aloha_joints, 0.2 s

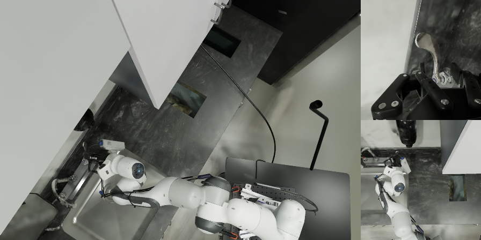R joints -20 65 11 -63 23 185 -129, 908 -257 83, 83 -17 -53, -53 2 -85, 51. Camera 447 -248 1410, 1 -16 -99, -100 -7 0
[-0.342, 1.141, 0.184, -1.105, 0.406, 3.237, -2.250, 0.58]

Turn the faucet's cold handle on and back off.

[-0.296, 1.297, 0.116, -0.846, 0.394, 3.145, -2.192, 0.58]
